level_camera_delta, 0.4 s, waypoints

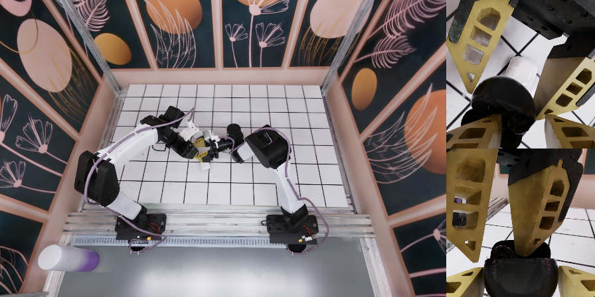R -135 845 467, -96 1 -27, -27 2 96, 50. L -149 822 450, 44 89 4, 65 -30 -70, 26. Camera 947, -2 87 49, 100 2 0

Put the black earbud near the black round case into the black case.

R499500500500501500487 L482475496500500501500
